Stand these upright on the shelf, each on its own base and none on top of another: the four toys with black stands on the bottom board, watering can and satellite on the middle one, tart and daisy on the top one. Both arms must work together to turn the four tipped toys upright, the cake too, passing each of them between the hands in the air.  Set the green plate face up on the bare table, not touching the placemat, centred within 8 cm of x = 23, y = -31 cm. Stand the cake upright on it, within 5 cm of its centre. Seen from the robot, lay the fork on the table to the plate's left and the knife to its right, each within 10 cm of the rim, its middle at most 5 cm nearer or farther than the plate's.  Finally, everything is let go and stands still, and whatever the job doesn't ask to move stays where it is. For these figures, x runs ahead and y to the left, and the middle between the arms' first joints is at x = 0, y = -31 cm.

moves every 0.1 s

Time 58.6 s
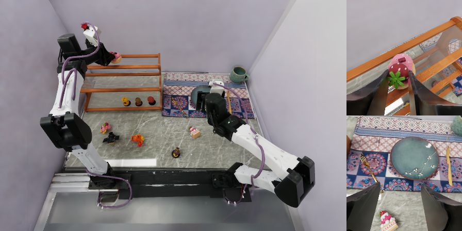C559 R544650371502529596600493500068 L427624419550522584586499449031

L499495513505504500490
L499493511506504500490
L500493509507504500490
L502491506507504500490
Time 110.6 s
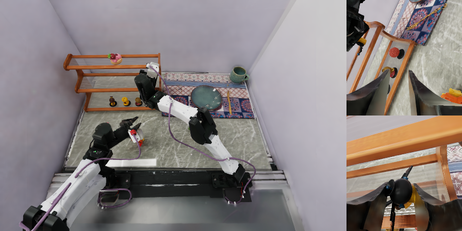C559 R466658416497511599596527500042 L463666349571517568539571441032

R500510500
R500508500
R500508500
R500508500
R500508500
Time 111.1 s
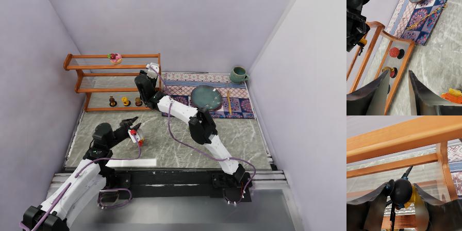C559 R466659416497511599596527500042 L463666349571517568539571441032

R500508500
R500506500
R500502500
hold
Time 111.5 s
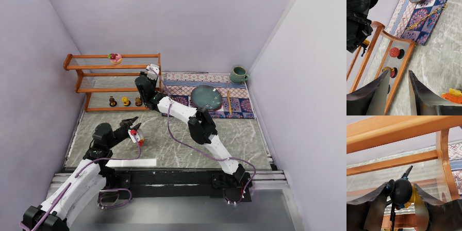C559 R466661416497511599596527500042 L463666349571517568539571441032

hold
hold
hold
R501499500500500500528
R501499500500500500528
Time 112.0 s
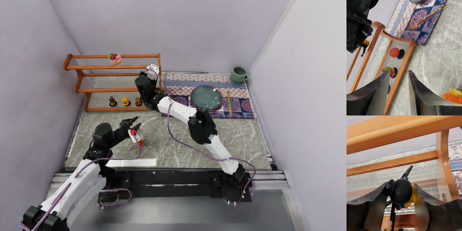C559 R466661416497511599596527500054 L463666349571517568539571441032

R501499500500500500527
hold
hold
hold
hold
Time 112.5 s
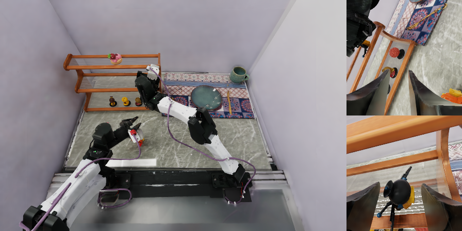C559 R466661416497511599596527500069 L463666349571517568539571441032

R501496498 L492504502496499500540
R502492496 L484507505492498499540
R503487493 L472512508485498498531
R504480489 L467516508479499498500
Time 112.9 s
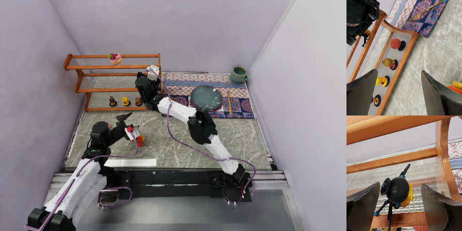C559 R466663415497512599597526500069 L455669352566522572543567439074

R504474489 L475511505481502497500
R506465484 L478510502480504496500
R508459481502500503500 L478512500479505495500
R509461481502500503500 L480509500482505495500
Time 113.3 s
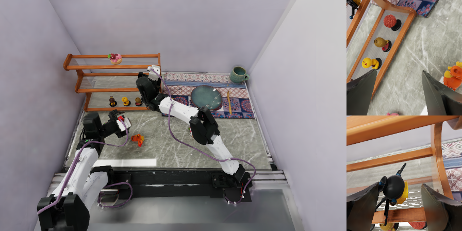C559 R469661413497513599597525500069 L444675356563535569548552429075

R508461479502500503500 L477509501481504495500
R505463477 L478512499480505494500
R503469477 L480508499482504494500
R501471479 L477509499481503493500
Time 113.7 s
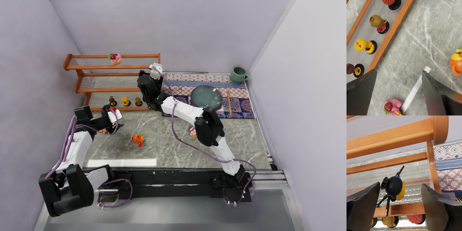C559 R471654410497512599597526500069 L433680360562546563551537422075

R502474481 L477511498480503492500
R502477484 L480508498482503492500
R502481487 L478509498480502492500
R501481488 L479509496479502491500
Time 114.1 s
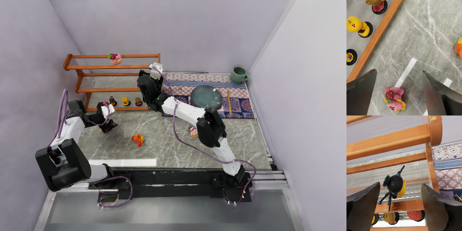C559 R472652408497511599597526500069 L423685362563555555553521418075

R500483489 L481506497481501492500
R500483489 L481507496482500492500
R499482489 L485506492483500493500
R499482489 L485503494484499493500
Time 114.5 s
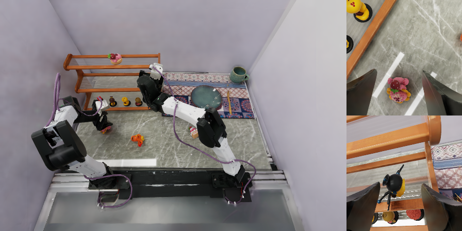C559 R472653408497512599597525500069 L416688364565560547554508416075

R499482491 L487503494485499494500
R500488494 L491501493486499494500
R501496498 L494500492488499494500
R501503501 L495498492489499494500
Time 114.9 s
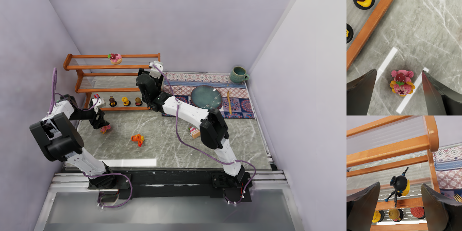C559 R471646405496510599596528501069 L410691366565564542556498417075

R500507502 L496498493490499494500
R500506502 L496498493490499495500
R499505502 L496498494491499495500
R499505502 L497497493491499495500
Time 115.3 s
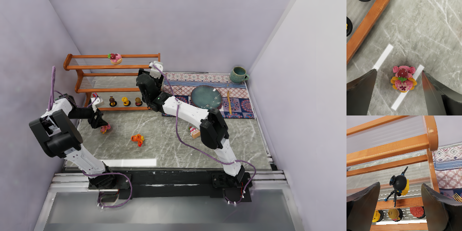C559 R472647405497510599596528500069 L408692366565566539557493418075

R499505502 L499496493493499495500
R499505502 L502495493494500495500
R499504502 L504494492495500495500
R499504502 L504494493496500495500
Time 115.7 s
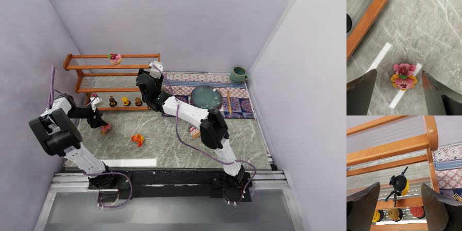C559 R472647405497511599596528500069 L407692366565566538557491418075

R499504502 L504494493496500495500
R499504502 L504494494496500495500
R499504501 L504494494496499495500
R499504501 L505496495497500496500
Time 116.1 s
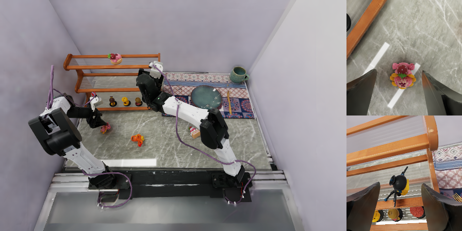C559 R472647405497511599596528500069 L407692365566566536557489418075

R499504501 L505497495498500496500
R499503501 L504497498499500497500
R499502500 L503498500
L502498502
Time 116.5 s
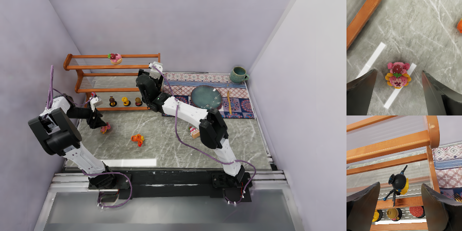C559 R471648405497511599596527500069 L408691364567566535556485419075

L501499502
R500498500 L501499502
hold
hold
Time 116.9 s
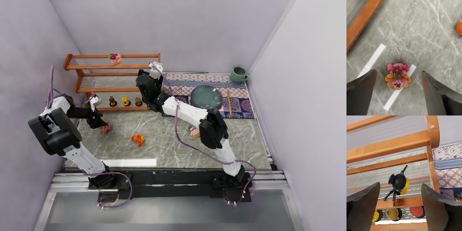C559 R471648405497511599596527500069 L408691364568565535556485419075

hold
R500498500
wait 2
L500507500
L501514500
L502524499
L504531497
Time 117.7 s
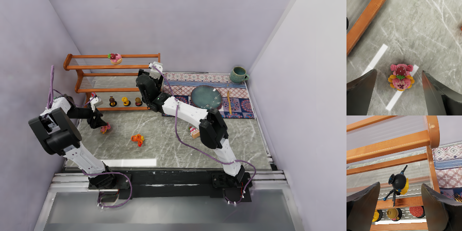C559 R471648405497511599596527500069 L407692365567565536556488418075

L505533495498499499500
L504525497
L504520497
L504517497
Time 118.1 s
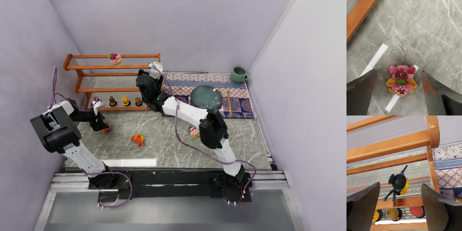C559 R471648405497511599596527500069 L408700365567565537557488418075

L505518496
L506518495
L506517495
L506516494
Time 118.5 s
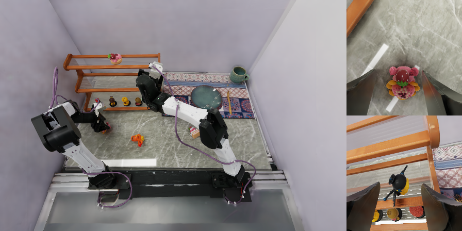C559 R471648405497511599596527500069 L408703365566565537557488419075

L507515494
L507514494
L507511494
L507508494
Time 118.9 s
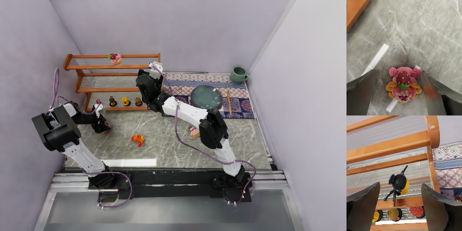C559 R471648405497511599596527500069 L408706365566565538557489419075

L507507494
L507506493497500498500
L506505494
L503503497
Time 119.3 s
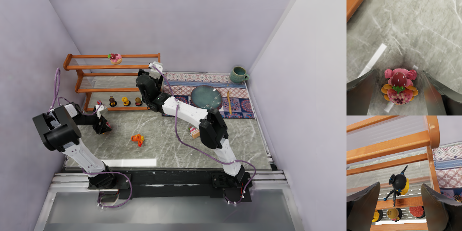C559 R471648405497511599596527500069 L409707364567565536557487419075

L502502499
L501501499
hold
hold
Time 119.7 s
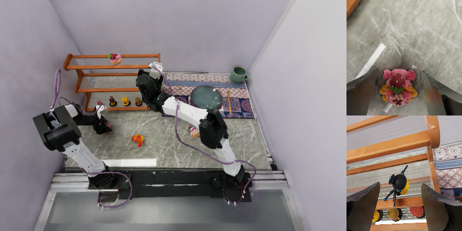C559 R471648405497511599596527500069 L410707364567565536557486419075

hold
L500500500500500500460
L500499500500500500460
L500500500500500500460
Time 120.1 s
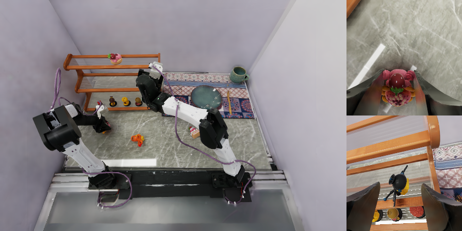C559 R471648405497511599596527500069 L410707363567564536557485419049

L499500500500500501460
L499500500501500501460
L499500500500500501460
R500500498497499502507 L499494500
